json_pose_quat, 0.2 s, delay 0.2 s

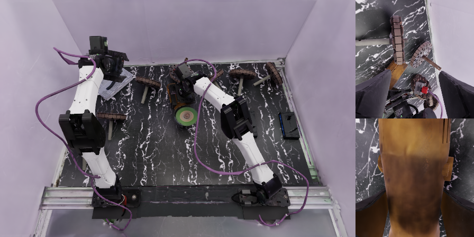R 448 40 32, 26 35 -90, 31 -91 -27, 66. L 508 280 240, 66 -1 -75, 73 -21 65, 66. Camera -175 19 951, 51 3 -86, 0 -100 -3
{"right": {"position": [0.448, 0.040, 0.032], "rotation": [0.162, -0.965, -0.134, -0.158], "gripper": 0.066}, "left": {"position": [0.508, 0.280, 0.240], "rotation": [0.226, 0.729, 0.586, 0.270], "gripper": 0.066}}

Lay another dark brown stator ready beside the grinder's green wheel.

{"right": {"position": [0.447, 0.039, 0.028], "rotation": [0.161, -0.966, -0.134, -0.150], "gripper": 0.024}, "left": {"position": [0.538, 0.249, 0.216], "rotation": [0.265, 0.761, 0.557, 0.201], "gripper": 0.065}}
